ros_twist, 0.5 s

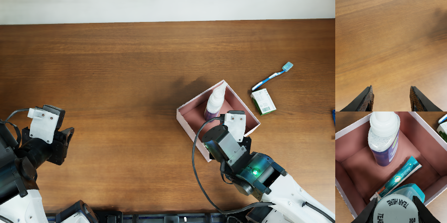R 234 -153 158, 67 -5 -74, -5 -100 2, 32. L 224 272 250, 70 -24 -68, -32 -95 0, 35. Camera -1 7 920, 37 0 -93, -1 -100 -1

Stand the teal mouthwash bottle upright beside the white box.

right_twist: {linear: {x: -0.010, y: 0.000, z: 0.148}, angular: {x: -0.02, y: 0.09, z: 0.03}}
right_gripper: {position: 0.019}
left_twist: {linear: {x: 0.000, y: 0.000, z: 0.000}, angular: {x: 0.00, y: 0.00, z: 0.00}}
left_gripper: {position: 0.035}
